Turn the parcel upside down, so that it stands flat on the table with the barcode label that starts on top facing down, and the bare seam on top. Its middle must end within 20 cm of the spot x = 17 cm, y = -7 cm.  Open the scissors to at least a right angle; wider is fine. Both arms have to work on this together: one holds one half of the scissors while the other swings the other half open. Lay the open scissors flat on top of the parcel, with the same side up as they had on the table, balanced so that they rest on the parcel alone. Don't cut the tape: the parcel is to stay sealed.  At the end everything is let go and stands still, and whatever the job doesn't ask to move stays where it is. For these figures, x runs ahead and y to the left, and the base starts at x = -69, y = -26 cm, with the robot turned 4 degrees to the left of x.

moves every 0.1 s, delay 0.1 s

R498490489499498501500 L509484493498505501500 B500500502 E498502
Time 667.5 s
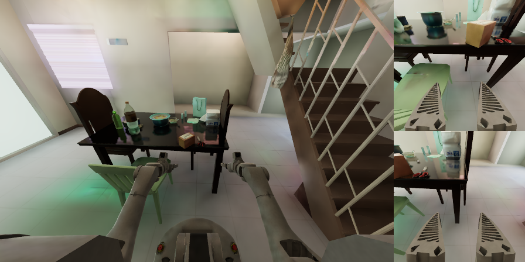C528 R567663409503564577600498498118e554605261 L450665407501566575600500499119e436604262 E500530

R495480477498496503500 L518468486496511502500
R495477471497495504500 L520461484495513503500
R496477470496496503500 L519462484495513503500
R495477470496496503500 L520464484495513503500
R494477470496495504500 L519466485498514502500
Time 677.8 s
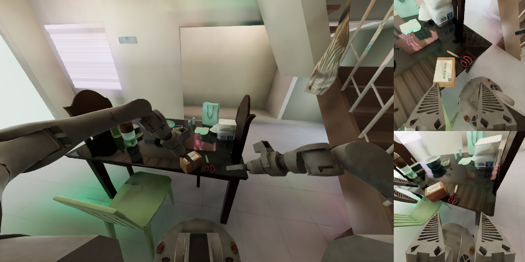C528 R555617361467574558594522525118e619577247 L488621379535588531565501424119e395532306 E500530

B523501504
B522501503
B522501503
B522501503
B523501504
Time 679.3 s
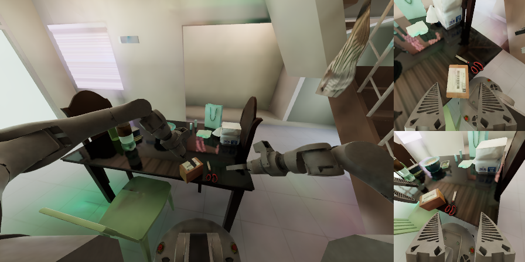C529 R554616361467574558594522525118e617576248 L487620379535588531565501424119e394531307 E500530

hold
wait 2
L504513506499502500500
L509527511499504500500
L508520507
L509517505e507496507
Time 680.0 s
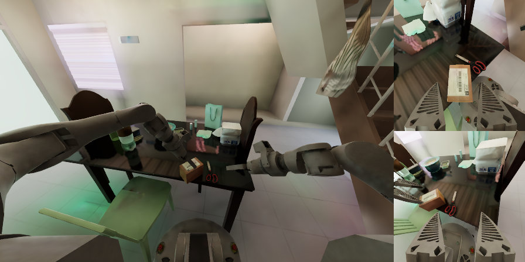C529 R554616361467574558594522525118e617576248 L488625382536589529562501422119e396532309 E500530

L509521509500501500500e510496509
L507509513
L508507510
L507512507
L507514505
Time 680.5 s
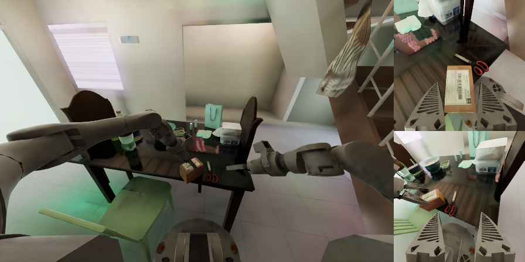C529 R554616361467574558594522525118e617576248 L492634384536589528561500421119e400532312 E500530

L504509503e504496504
L503507503e504495504
L504501507
L504503505
L503504504
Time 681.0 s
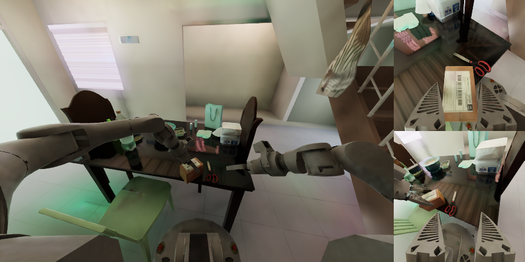C529 R554616361467574558594522525118e617576248 L494639386537589528561500421119e403533314 E500530

L503505503
L503506502
L502506502
L502505502
L501503502500501500493
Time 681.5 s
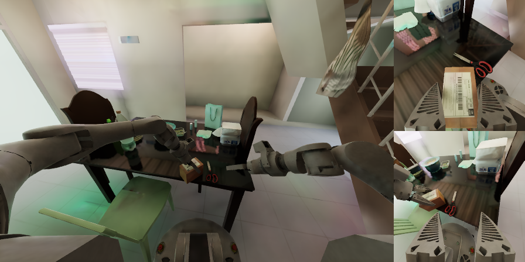C529 R554616361467574558594522525118e617576248 L495641386537589528561500421119e404534315 E500530

L501501501500501500493
L500500502501500500487
L500499503501500500487
L501499502501500500487
L501499501500500500487
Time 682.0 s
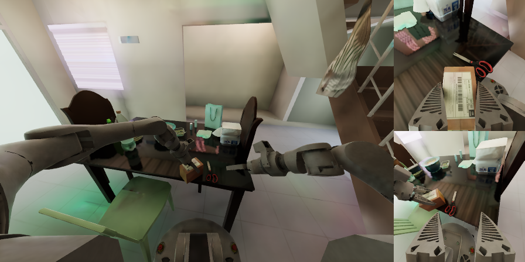C529 R554616361467574558594522525118e617576248 L495642386537589528561500421101e405534315 E500530

L500499501500500500487
L500499501500500500493
L500499501500500500493
L500499501500500500493
hold
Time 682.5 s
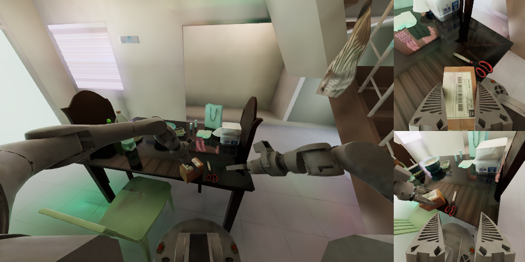C529 R554616361467574558594522525118e617576248 L495642387537589528561500421100e404534315 E500530

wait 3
R494500504498500506500 L499489500500499498490
R489500508497500511500 L499477501499498497490
R486499510497501514500 L499478500496497493490
R486499511497501514500 L498483501495495491490
R486500511497501513500e499501504 L497489502493493487490
R487499512498501513500e500500504 L498493503492492485490
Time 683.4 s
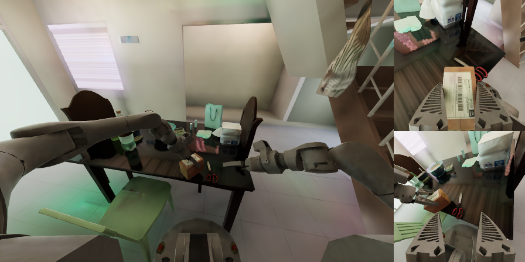C529 R548616365453569555588542523118e615579250 L495632388545585526564489424100e401532313 E500530

R488499511497501513500 L497496503492491484490
R488500511497501513500 L498495503492491484490
R487497512498501513500 L497496503492491484490
R487498512498501513500 L497495503492491484490
R487498513497501513500 L497495503492491484490
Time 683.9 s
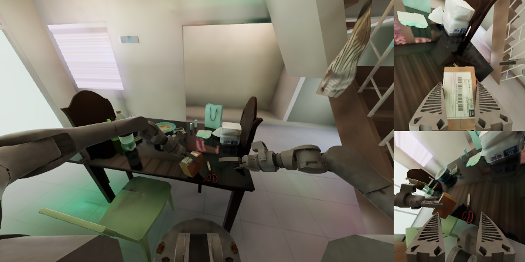C529 R541616370439560552576562519118e613581252 L495628390564573523567461436099e396535307 E500530

R487498513497501513500 L498495503492491484490
R486497513498501514500 L498495504492491484490
R486497512498501514500 L497495504492491484490
R486498511497501513500 L497495504492491484490
R486498511497501513500 L497495503492491484490
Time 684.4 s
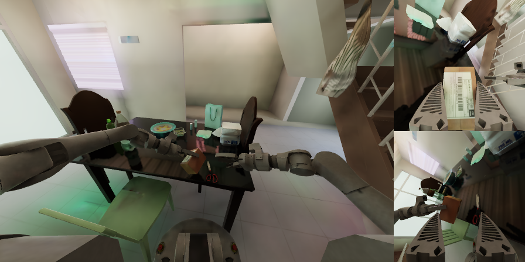C529 R534615375427547550560578514118e608586256 L494624392579556525561436453099e393539304 E500530

R486498511497501514500 L497495504492491484490
R485498511497501514500 L497495504492491484490
R486499510497500513500 L497495504492491484490
R485499510498500513500 L498495504492492484490
R486498510498500513500 L498495504492492484490
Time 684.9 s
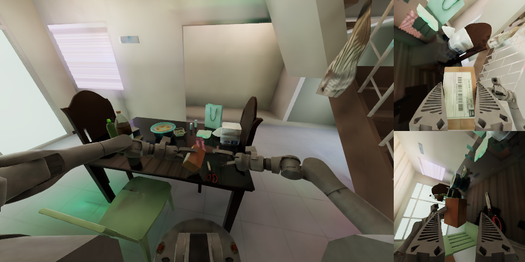C529 R528615380419531550540591509118e602590261 L493621394588536531545416471099e392546301 E500530

R485498510497500514500 L499494504492491484490e503521493
R485498510497500513500 L498495504492491484490e502522492
R485499510497501513500 L499499500491492483490
R486498509497501512500 L499499500491493485490
R487499507498500510500e492502510 L499497502493494487490
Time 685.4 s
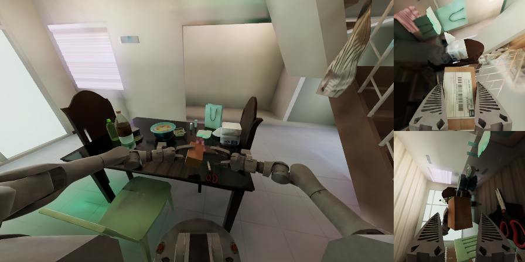C529 R521614386415514550519598503118e594593266 L492617396590516540523403488099e394554298 E500530

R489499506499499509500e495500510 L499497502495495490490
R497499506499500505500 L500499501497497494490
R498498506499501503500 L499498502497497495490
R495498503499500504500 L499496502497496494490
R494500503499500505500 L499497502497497494490
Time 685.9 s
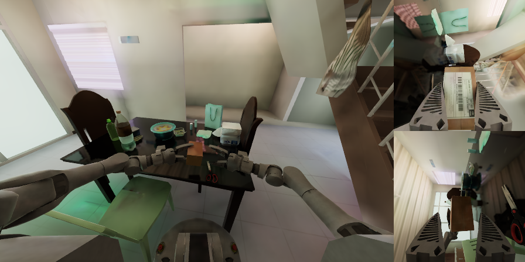C529 R518614388413506550507600501118e591594270 L492615397589507545510401496099e395558297 E500530

R494499503499500505500 L500499501497497494490
R493500502499500504500 L500497501497497494490
R493500502499499504500 L500498500497497494490
R494500501 L500497501498498496490
R497499500
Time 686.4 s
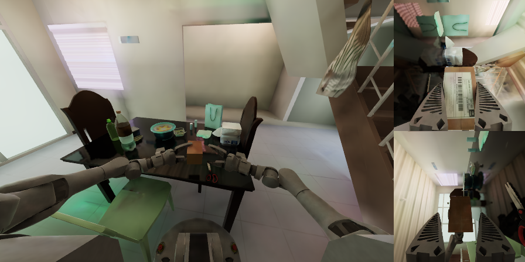C529 R516614390414501550500600499118e589595272 L491615398587502549502400500099e395560296 E500530

R497499498
R497500498
R497500498
R497500498
R498500498
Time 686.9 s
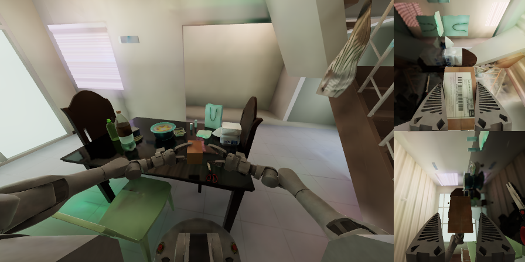C529 R516614390413500550500600499118e588595273 L491614398587501549501400501099e395560295 E500530

hold
hold
R487501507
R478501514
R484499515
R488498513
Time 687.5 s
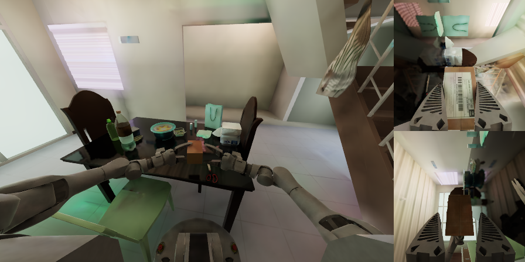C529 R510614391413500549500600499118e586595275 L491614398587501549500400501098e395560295 E500530

R487501512
R487500511
R493499509
R495500507
R495502507
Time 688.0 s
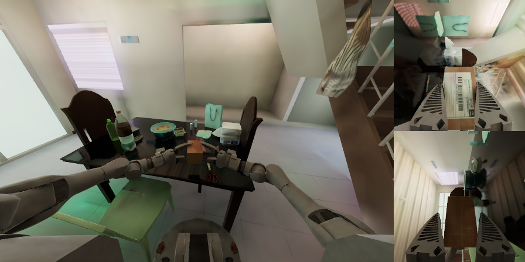C529 R504614396413500549499600499118e581595279 L491614398587501549500400501098e395560295 E500530

R494501506
R496500506
R497501505
R497501505
R497501505
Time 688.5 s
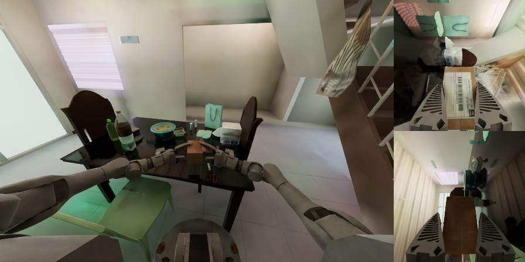C529 R501614397413500549499600499118e579595280 L491614398587501549500400501098e395560295 E500530

R497501506
R499501505
R501500503500500500493
R501501502499500500493
R501500502500500500487
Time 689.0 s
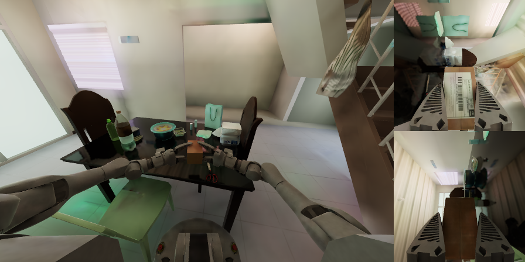C529 R499614399413500549499600499113e578595281 L491614398587501549500400501098e395560295 E500530

R501500501500500500487
R501499501500500500487
R501499501500500500493
R501500500500500500493
R501500500500500500493
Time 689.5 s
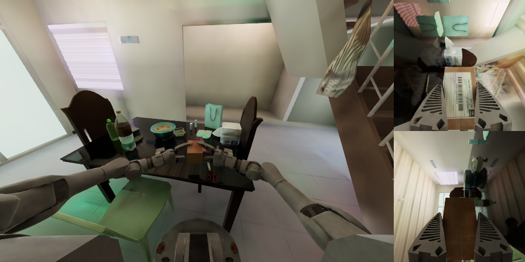C529 R499614399413500549499600499108e578594282 L491614398587501549500400501098e395560295 E500530

hold
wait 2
L500500499500500500522
L500500500500500500522
L500501500500500500515
hold
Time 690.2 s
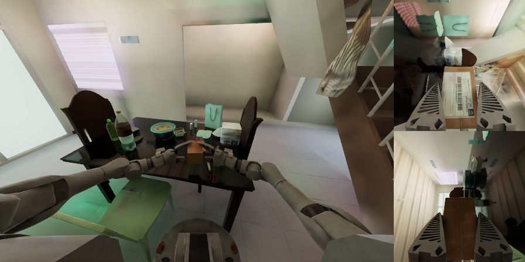C529 R500614399413500549500600498108e579594282 L492614398587501549500400501116e395560295 E500530

hold
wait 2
L487500492
L474500485
L467502480
L478503485
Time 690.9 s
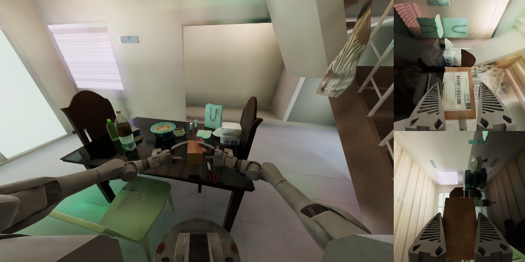C529 R500614399413500549500600498108e579594282 L485613395587500550499400500118e392559293 E500530

R498502500502499495490 L479503485
R497505501503498490490 L474501481
R498507502503498488490 L469502479
R497508502504497486490 L478503485500501501493
R496509502505496483490 L488503490500501501493
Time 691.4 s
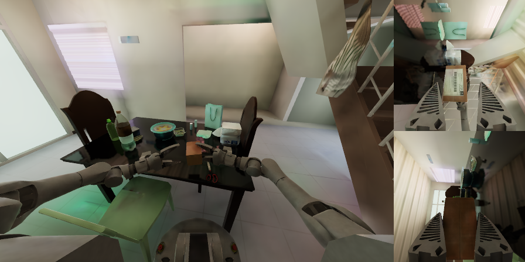C529 R498617399412510546512599502107e580593283 L472613388587500550500400500117e387555288 E500530

R497508503506496482490 L492502493500500500487
R497508503506496482490 L492502493499500500487
R497508502506495482490 L493502493499501501487
R496507502506495482490 L493501493500501501487
R496507502506496482490 L492501492500501500487
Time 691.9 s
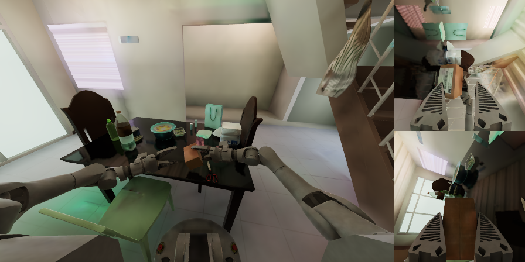C529 R496621399414531542539591513107e582591287 L468614386587500550500400500095e386554286 E500530

R496508502505496482490 L492502493500500500487
R496508501505495482490 L495503495499500501487
R496507502506495483490 L498502496499501501487
R496506503506495483490 L500501498500501500487
R496507502506496482490 L500501499500500500487
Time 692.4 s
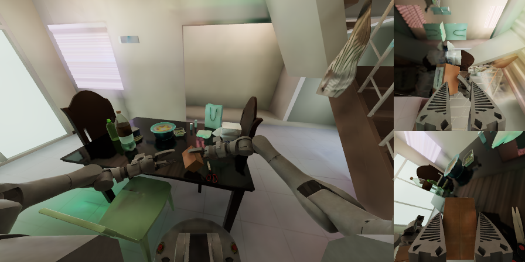C529 R494627399426555539566571526107e581587293 L465614384587500550500400500064e385553285 E500530

R495506503506496482490 L501501498500500500487
R495506502506495483490 L501501499500500500487
R496505503506495483490 L500500501500500500487
R496505504506496482490 L499500500500500500491
R495505503506496482490e492487517
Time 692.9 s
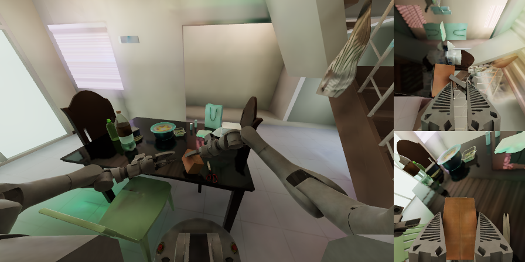C529 R492632400443572540582544537107e577584299 L465614383587500550500400500038e385554285 E500530

R494505503506495483490e492486518
R500497508504498490490
R500498507504499491490
R499505502503498489490
R498505502503497489490e495489511
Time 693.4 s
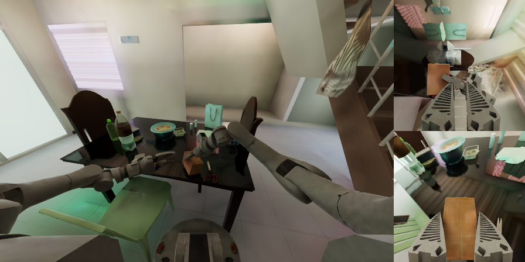C529 R490635400458581542587521545107e572579305 L465614383587500550500400500037e385553285 E500530

R500501504503498494490e503489509
R503496508503500495490
R502500506503499492490
R498503502503498491490
R498503502503498491490e494490509
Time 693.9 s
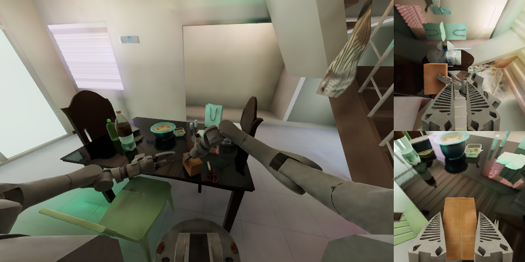C529 R489637400467584544587509548107e570576309 L465614383587500550500400500037e385553285 E500530

R500501503502499494490e499491507
R502494508
R503496505
R502499503
R502499502
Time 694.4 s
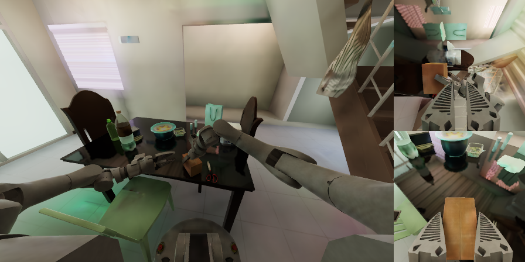C529 R488638400473585545586501551107e568574311 L465614383587500550500400500037e385553285 E500530

R501499502
hold
R500501501
R500503501
R500504500
R500505499
R500507498e508496502
R500507498e509495502
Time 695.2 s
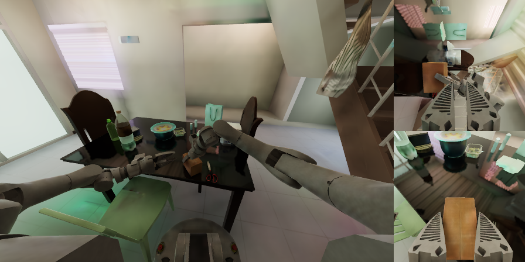C529 R488639401473585545586500550107e568574311 L465614383587500550500400500037e385553285 E500530

R501501502
R500502501
R499505498
R501505499
R501506499
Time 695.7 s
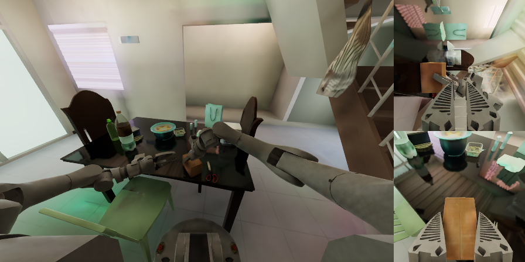C529 R488640401473585546587500550107e570573312 L465614383587500550500400500037e385553285 E500530

R501507499
R500508498
R501508498
R500500500
R500500500
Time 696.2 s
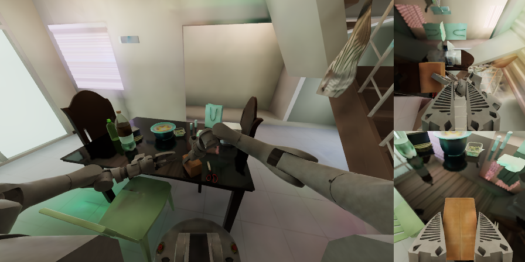C529 R488642402473585546587501550107e570573311 L465614383587500550500400500037e385553285 E500530

hold
R500502498
R501502498500500500514
R501502498500500500514
R501502499500500500511
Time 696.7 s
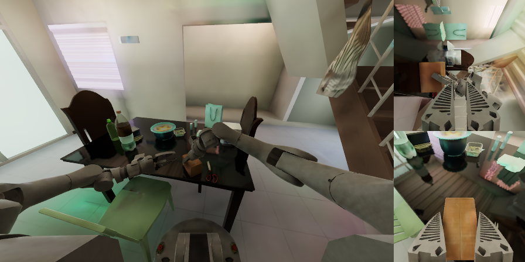C529 R488641402473585546587501550113e569573312 L465614383587500550500400500037e385553285 E500530

hold
hold
hold
hold
hold
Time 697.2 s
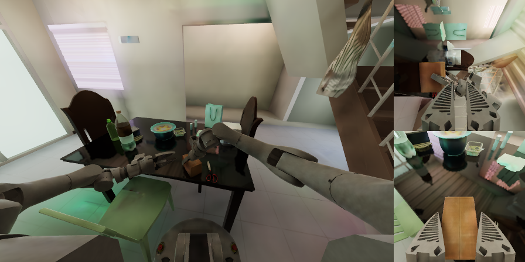C529 R488642402473585546587501550118e570572311 L465614383587500550500400500037e385553285 E500530

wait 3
R504483494
R509466488500502500500
R522467484499505499493
R529477481498507498493
R534489481497509498487e561444513
R545480500501514499487e556436512
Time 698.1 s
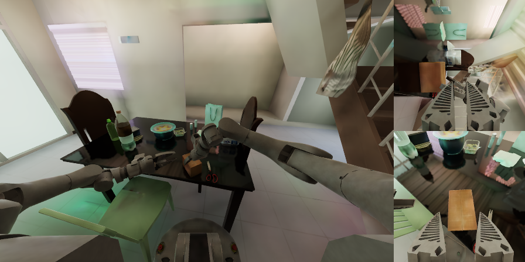C529 R494634390476587543589502545109e580567312 L465614383587500550500400500037e385553285 E500530

R541476504502514499487
R535483497500512499487
R534488493500512499487
R534492491499512499487
R521490497500508500487
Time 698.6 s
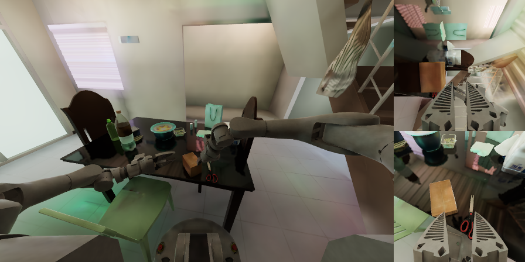C529 R512631385487589544596501526084e599545314 L465614383587500550500400500037e385553285 E500530

R520496495501507500487
R526508484498508499487e513480493
R529508482498510499487e513478493
R522509489500509500487
R518516489499507500487
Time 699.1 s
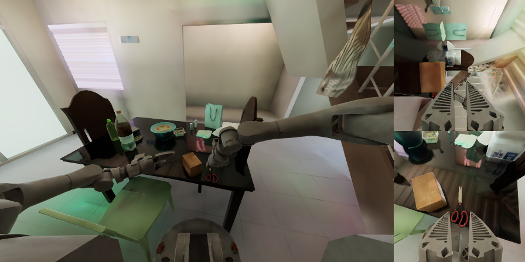C529 R525634377495590543600501510054e606534311 L465614383587500550500400500037e385553285 E500530

R518521488498506499487
R513515491499504499487e501492500
R508513496500502499487e498488504
R502508503501501500487
R503511502500501500490
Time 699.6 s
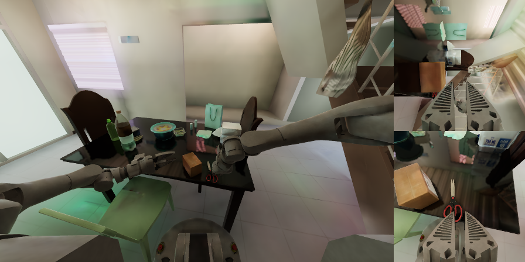C529 R532642373499591541600500502029e608533310 L465614383587500550500400500037e385553285 E500530

R504511501499501500495
R504511499e494488507
R503509498500501499500e492483509
R500499506
R500501504
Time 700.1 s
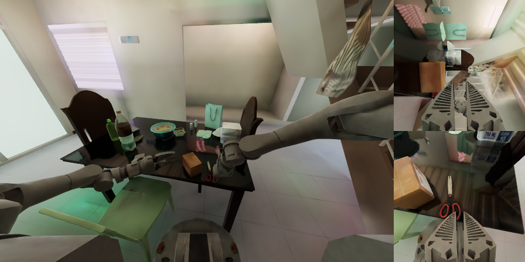C529 R533648373500591541600500501019e606530312 L465614383587500550500400500037e385553285 E500530

R503505500
R503506500499501500500e493486507
R502506499e491483509
R499496507
R500497504
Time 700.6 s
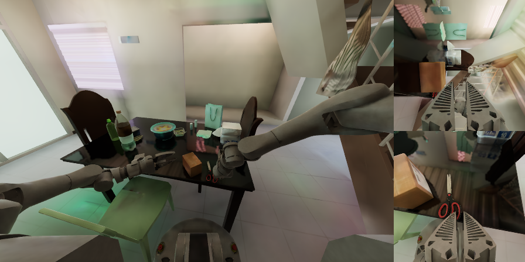C529 R533650373500591540600500500019e603527314 L465614383587500550500400500037e385553285 E500530

R502500501
hold
hold
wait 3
R500502501
R500503502
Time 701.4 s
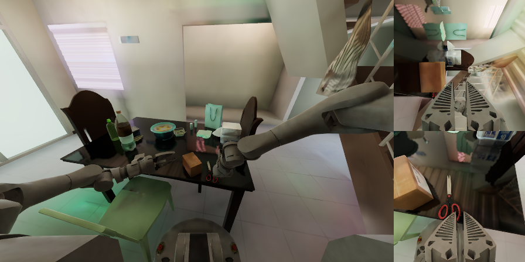C529 R534650373500591541600500500019e603526314 L465614383587500550500400500037e385553285 E500530

R500503500
R500504499e493490506
R500506500e491488507
R497499506
R498501504
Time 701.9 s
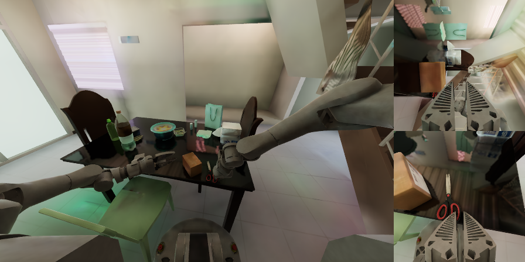C529 R534652374500592540600500500019e600524316 L465614383587500550500400500037e385553285 E500530

R500504502
R500505502e493494504
R500505500e493492505
R498501504
R499503504
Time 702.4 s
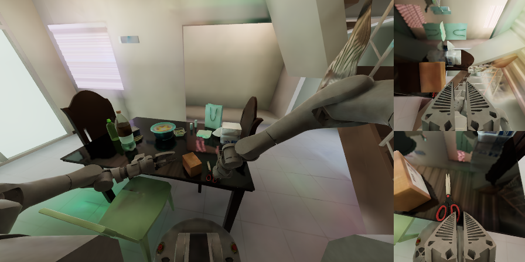C529 R534653375500591540600500500019e598522318 L465614383587500550500400500037e385553285 E500530

R500503501
R500504499
R500504499e495496503
R500504499e494495503
R498500503
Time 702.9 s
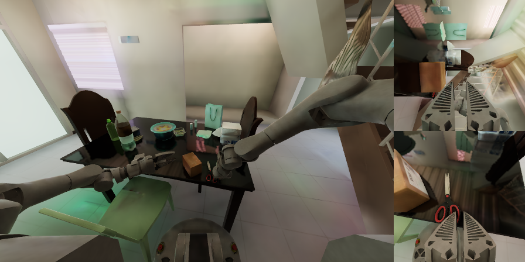C529 R534655375500592540600500499019e597522318 L465614383587500550500400500037e385553285 E500530

R499500502
hold
R500501499
R500502499
R499502499
R500503499e496496502
R500502500e495495502
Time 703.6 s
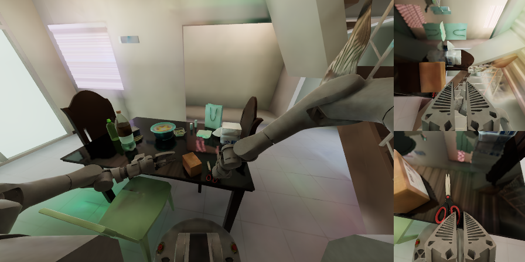C529 R534655376500591541600500500019e596521319 L465614383587500550500400500037e385553285 E500530

R500500500
hold
R500499500
R500498499
hold
hold
